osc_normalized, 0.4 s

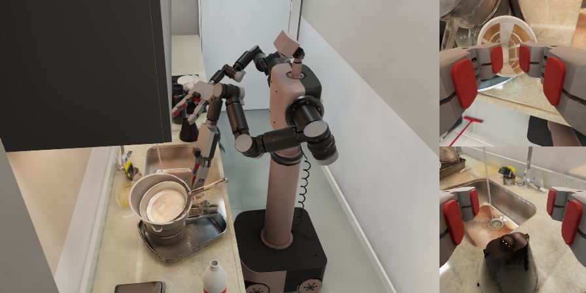R 521 -255 144, 65 67 -35, 72 -70 -1, 106. L 475 300 128, 27 31 -91, 14 -95 -28, 29. Camera 510 1557 1190, -9 -82 -56, -99 11 0

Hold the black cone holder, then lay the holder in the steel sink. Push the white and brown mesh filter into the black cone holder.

[-0.027, 0.006, 0.014, 0.033, -0.055, 0.020, -0.98, 0.029, -0.016, 0.003, -0.002, -0.005, 0.004, 0.50]
